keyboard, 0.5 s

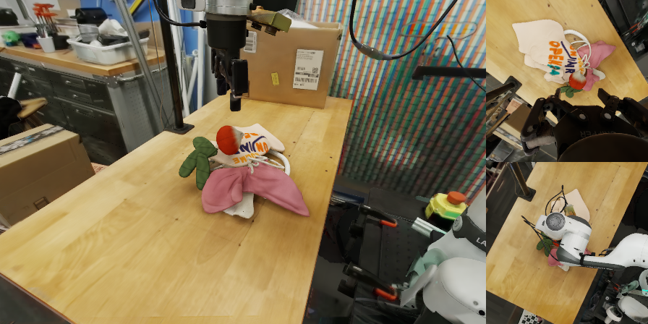R -31 195 507, -1 100 0, 32 1 -95, 84. Camera 406, 1 57 82, 100 -2 0

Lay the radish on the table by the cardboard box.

> d1 f58 s2
